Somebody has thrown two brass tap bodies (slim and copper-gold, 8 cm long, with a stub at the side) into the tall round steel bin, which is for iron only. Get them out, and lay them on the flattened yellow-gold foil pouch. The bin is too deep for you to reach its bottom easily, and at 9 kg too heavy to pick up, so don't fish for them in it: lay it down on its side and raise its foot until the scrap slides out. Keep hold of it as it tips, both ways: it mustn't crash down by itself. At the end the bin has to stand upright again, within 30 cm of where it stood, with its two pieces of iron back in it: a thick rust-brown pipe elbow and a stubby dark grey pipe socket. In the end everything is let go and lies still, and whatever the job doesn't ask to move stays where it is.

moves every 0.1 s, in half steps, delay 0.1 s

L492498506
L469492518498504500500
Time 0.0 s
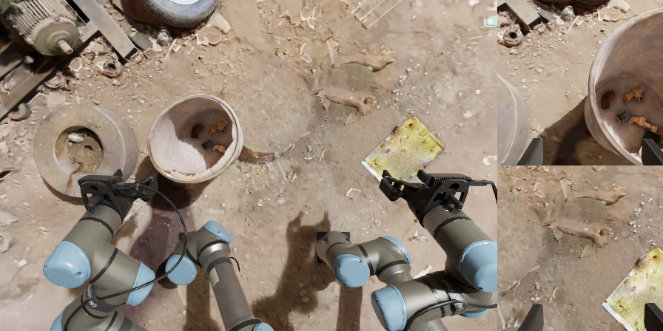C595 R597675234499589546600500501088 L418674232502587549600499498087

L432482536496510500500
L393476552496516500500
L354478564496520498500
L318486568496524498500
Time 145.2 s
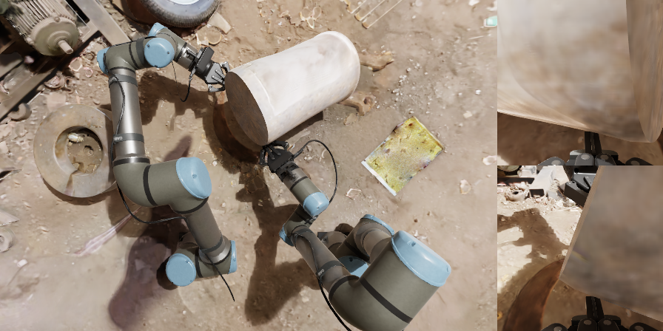C595 R504737257445548568578499563000 L481739300579538452454487412000

R502484506 L508488498
R500486506 L508490498
R500486506 L508490498
R500486506 L508490500
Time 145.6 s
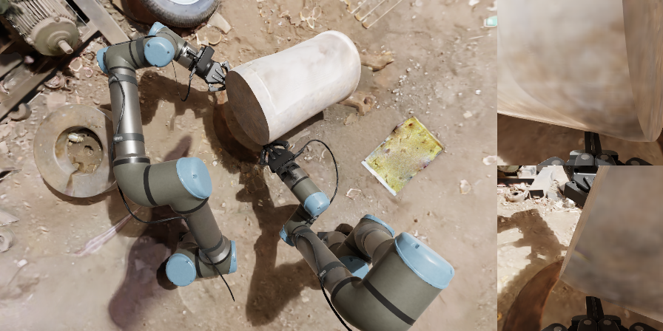C595 R504736257445548568578499563000 L482738301579538452454487412000

R502484506 L508488498
R502484506 L508490498
R502486506 L506492498
R500486506 L506492498
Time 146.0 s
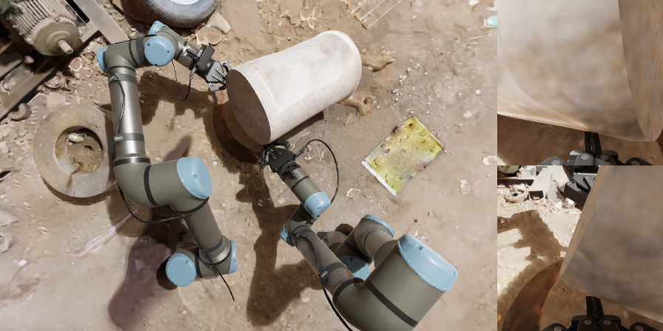C595 R505735257445548568578499563000 L482737301579538452454487412000

R500486506 L508490498
R500486506 L506492498
R502484506 L508490498
R502486506 L508492498
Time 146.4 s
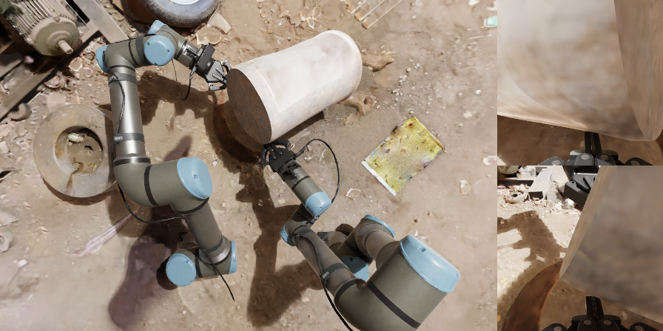C595 R505734258445548568578499563000 L483736301579538452454487412000

R502486506 L508492498
R500486506 L508492500
R500486506 L508492498
R502486506 L508494498
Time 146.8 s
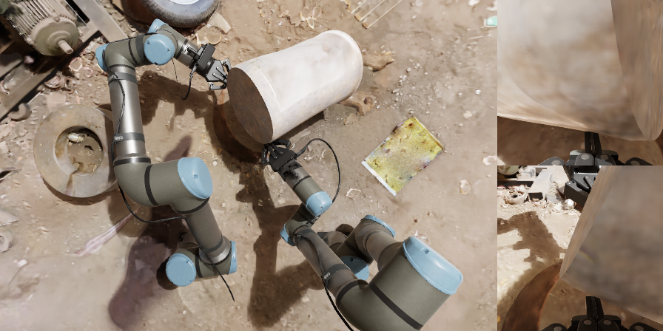C595 R505734258445548568578499563000 L483735301579538452454487412000

R502486506 L508494498
R502486506 L508492498
R502486506 L508492500
R502486506 L508492498
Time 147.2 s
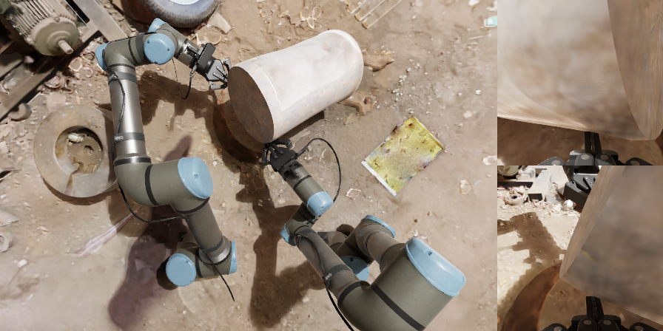C595 R506733258445548568578499563000 L483735302579538452454487412000

R502486506 L508492500
R500488506 L508494498
R502486506 L508492500
R502486506 L508494498
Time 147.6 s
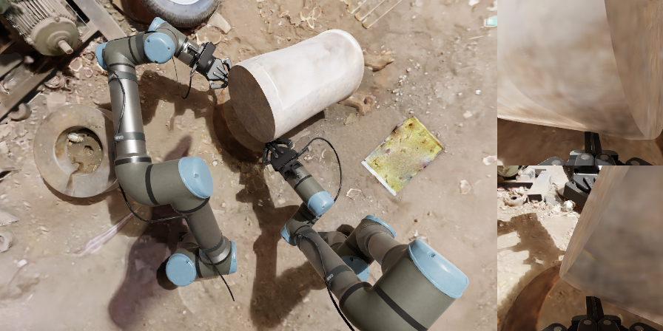C595 R506732258445548568578499563000 L484734302579538452453487412000

R502486506 L508492500
R500488504 L508494498
R502486506 L508492500
R502486506 L508494498
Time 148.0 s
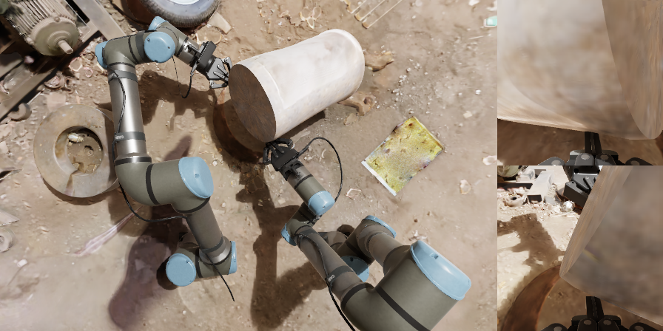C595 R507731259445548568578499563000 L484733302579538452453487412000

R502486506 L508492500
R502488504 L508494498
R502486506 L508494500
R502486506 L508494500
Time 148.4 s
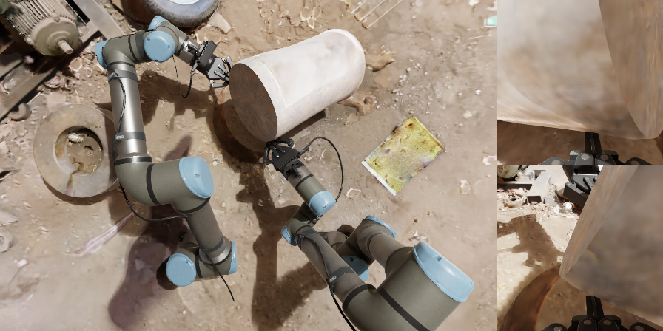C595 R507730259445548568578499563000 L484733303579538452453487412000

R502486506 L508494500
R502486506 L508494498
R502488506 L508494500
R502486506 L508494500
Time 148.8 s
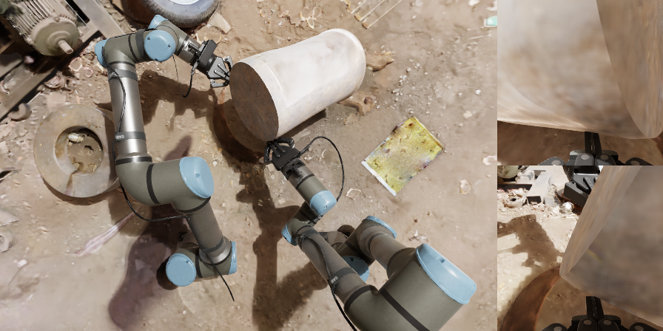C595 R507730259445548568578499563000 L485732303579538452454487412000

R502486506 L508494500
R502488506 L508494498
R502488506 L508496500
R500490504 L506498498
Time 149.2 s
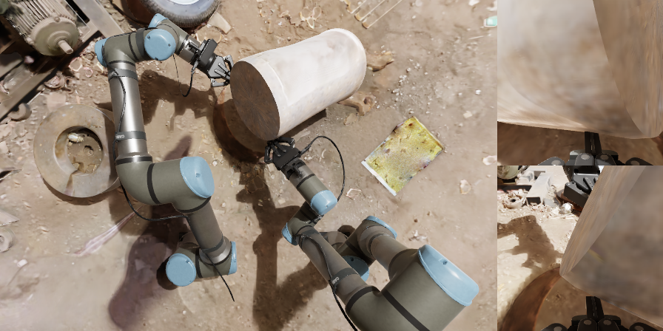C595 R508729260445548568578499563000 L485731303579538452454487412000

R500490504 L506498498
R500492504 L506498498
R500492504 L506498498
R500492504 L506500498
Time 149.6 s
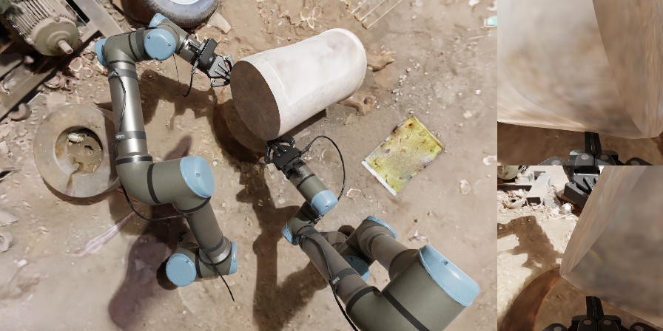C595 R508729260445548568578499563000 L485731303579538452453487412000

R500492504 L506500498
R500492504 L506498498
R500492504 L506498498
R500492504 L506500498
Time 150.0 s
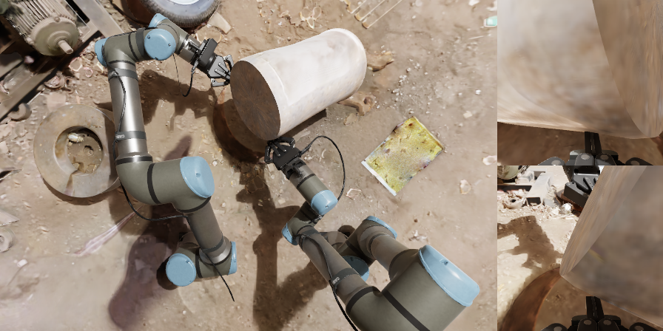C595 R508729260445548568578499563000 L485731303579538452453487412000

R500492504 L506500498
R500492504 L506500498
R500492504 L506498498
R500490504 L506498498
R500490504 L506498498
R502488504 L506496498
R502488506 L506496498
R502488506 L508494498
